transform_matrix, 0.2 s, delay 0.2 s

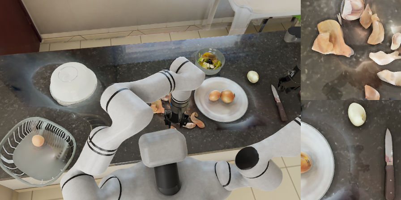R 273 -478 163, 0 -1 -100, -12 -99 1, 20. L 237 -76 61, 1 -1 -100, -18 -98 1, 36. Camera -137 69 883, 52 -7 -85, -13 -99 0
right matrix: 0.992 -0.124 -0.004 0.273 -0.124 -0.992 -0.005 -0.478 -0.004 0.006 -1.000 0.163; gripper: 0.020
left matrix: 0.984 -0.177 0.007 0.237 -0.177 -0.984 -0.006 -0.076 0.008 0.005 -1.000 0.061; gripper: 0.036

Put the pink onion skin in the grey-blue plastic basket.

right matrix: 0.992 -0.124 -0.005 0.273 -0.124 -0.992 -0.006 -0.478 -0.004 0.006 -1.000 0.163
left matrix: 0.984 -0.176 0.005 0.240 -0.176 -0.984 -0.003 -0.075 0.005 0.002 -1.000 0.031
